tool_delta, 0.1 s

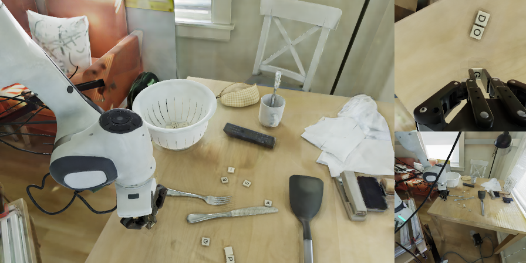R -139 640 341, 0 100 -2, 62 1 78, 17. Camera 680, -2 69 72, 100 3 0

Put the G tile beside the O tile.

R531490509500502537483
